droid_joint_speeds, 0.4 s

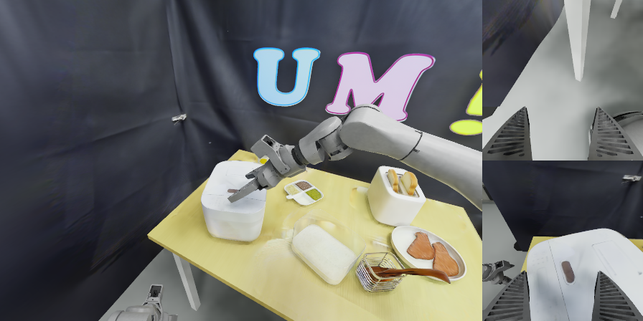R joints 9 -52 -58 -116 66 -58 14, 553 29 235, 31 64 -71, 90 -44 0, 119. L joints 72 4 -4 -98 4 55 2, 340 343 -227, 35 18 -92, 4 -98 -18, 119. Base. Head 0 33. Camera 48 23 673, 84 0 -55, 0 -100 -1

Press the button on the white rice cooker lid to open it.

[0.00, 0.00, 0.00, 0.00, 0.00, 0.00, 0.00, 0.01, 0.00, 0.00, 0.00, 0.00, 0.00, 0.00, 0.00, 0.01, 0.044, 0.003, 0.062, 0.00, 0.00]
